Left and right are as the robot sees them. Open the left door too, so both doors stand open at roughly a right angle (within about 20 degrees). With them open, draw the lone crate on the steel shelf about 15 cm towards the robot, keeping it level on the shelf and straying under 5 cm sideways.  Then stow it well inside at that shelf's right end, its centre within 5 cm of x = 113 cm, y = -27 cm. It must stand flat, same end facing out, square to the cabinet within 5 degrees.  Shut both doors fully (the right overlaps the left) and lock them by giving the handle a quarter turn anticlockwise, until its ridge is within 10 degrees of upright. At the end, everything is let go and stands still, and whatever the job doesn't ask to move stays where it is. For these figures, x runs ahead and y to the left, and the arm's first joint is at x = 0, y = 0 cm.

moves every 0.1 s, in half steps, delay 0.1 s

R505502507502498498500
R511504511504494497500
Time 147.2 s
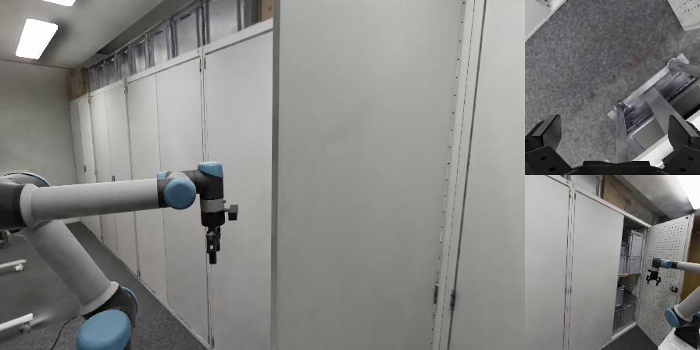C508 R460601464502600502504502400085

R526510532509486493500
R540516548513478490500
R561526572522464483500
R578534595531454478500
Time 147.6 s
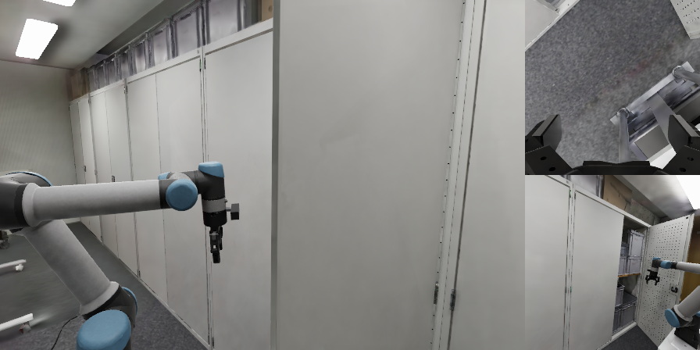C508 R463601467505600505508505400085

R599542620540438471500
R613548638549426466500
R626552651554418461500
R631554658558412457500
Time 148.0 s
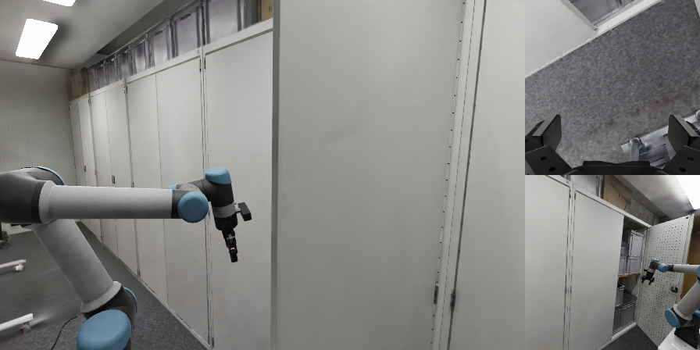C508 R475605481513597523532518407085

R634556663562408454500
R634556665565404452500
R634556665565402450500
R634554663565402450500
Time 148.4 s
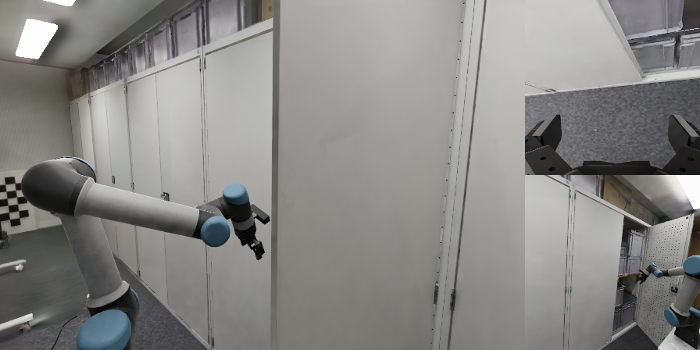C508 R491611500515584552568529433085

R632554660565404450500
R634554661565406450500
R629552654562410454500
R626552649560416457500
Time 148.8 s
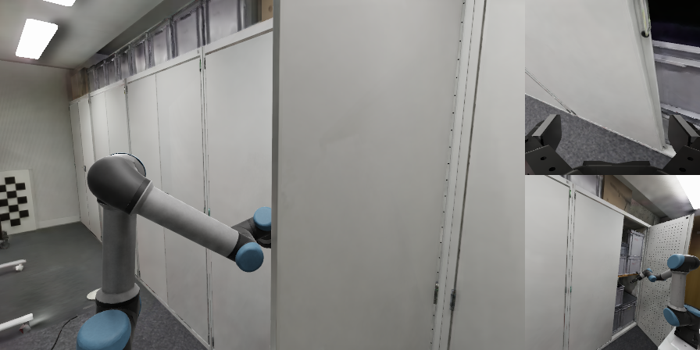C508 R507617520504565576593525474085

R613548636551426462500
R603544624547434468500
R585538604538446473500
R571534588531456478500
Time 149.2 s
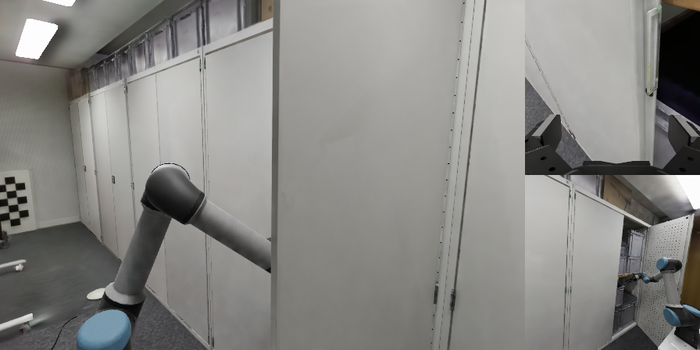C508 R522622537486547587599511510085

R552526565522468485500
R538520549515478490500
R522514531511486493500
R512510520506492497500
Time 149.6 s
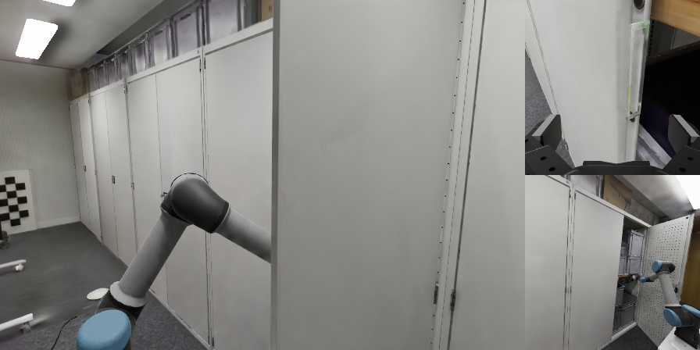C508 R529625546476539589597501525085

R505508511
R501508506
R499506504
R498506502
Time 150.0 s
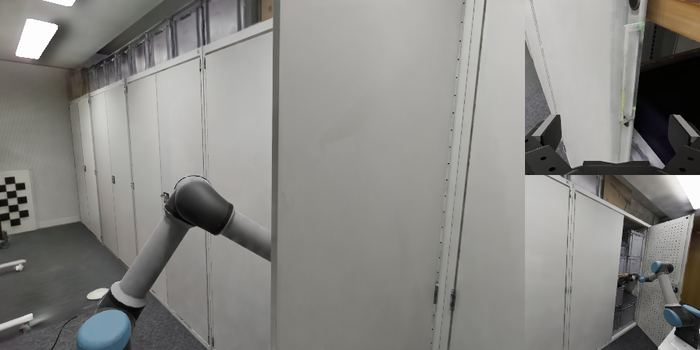C508 R530626547475537589596499528085

R498506502
R498504502
hold
hold
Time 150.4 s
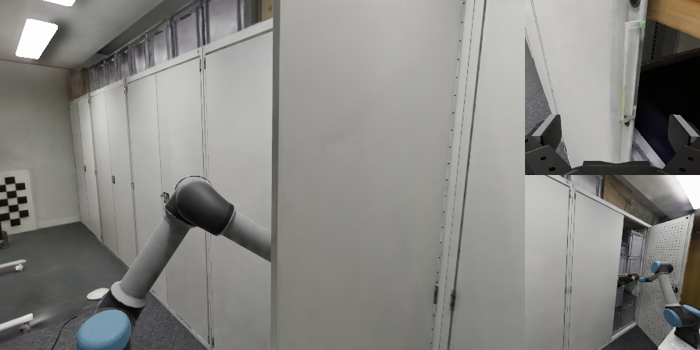C508 R530626547474537589596499528085

hold
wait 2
R498504512500500500481
R495510526500500500481
R488524559500500500481
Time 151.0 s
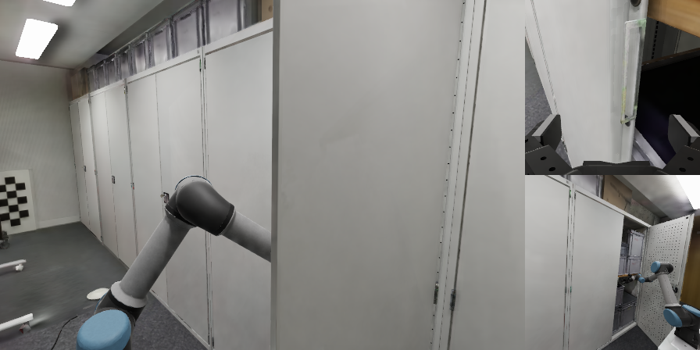C508 R530626548474537589596500528085

R482536588
R474538606500500500495
R469536613
R472526595
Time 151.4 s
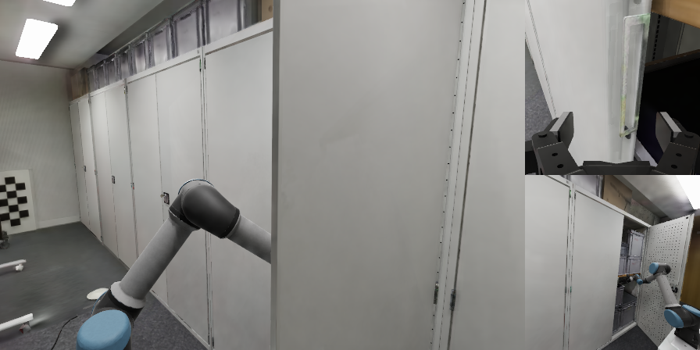C508 R528630557474537589596500528066

R474518577
R481510550
R488506531
R494502515
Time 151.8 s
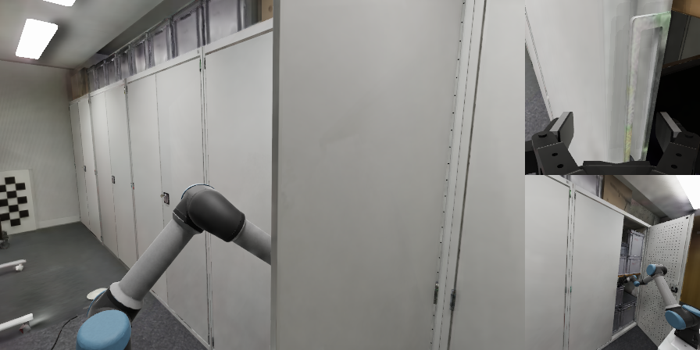C508 R525632567474537589596500528066

R499502508
hold
hold
hold
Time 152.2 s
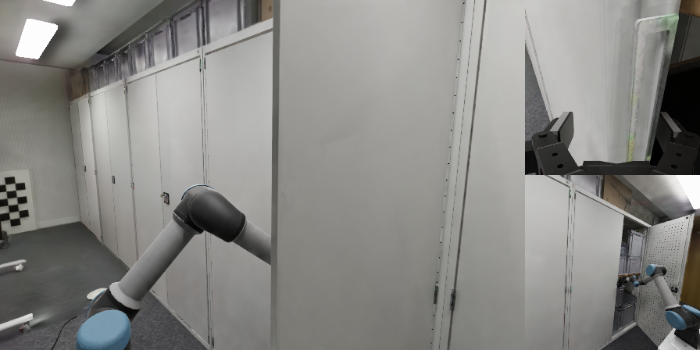C508 R524633568474537589596500528066

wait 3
R491500493
R482500486
R458500466498504500500
R440496448496508498500
R406494419494514497500
R378494396492518497500
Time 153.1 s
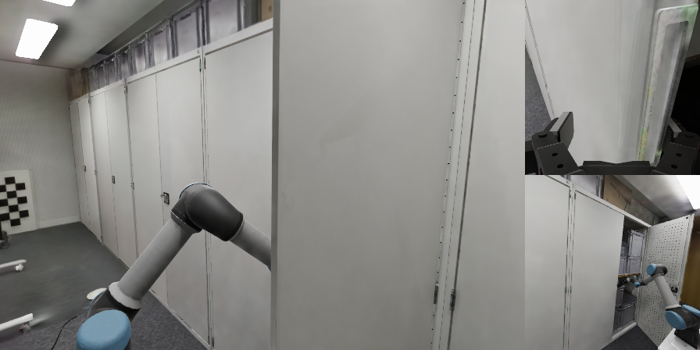C508 R521634565475538589596500527066

R337494372490524497500
R305494356488528498500
R275494352488532498500
R255494351488534498500
